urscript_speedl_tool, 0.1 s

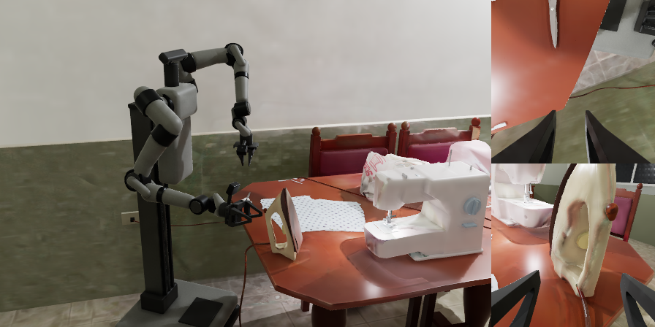R 30 718 1425, 84 -5 -54, -54 -9 -84, 69. L 2 692 1898, 0 100 -1, -98 0 20, 25. Camera 818, 0 34 94, 100 0 0

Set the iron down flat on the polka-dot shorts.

speedl(in_tool([-0.002, 0.015, 0.009, -0.15, -0.01, 0.14]), a=5) # right
rq_move(62) # right
speedl(in_tool([0.000, 0.000, 0.000, 0.00, 0.00, 0.00]), a=5) # left
rq_move(180) # left
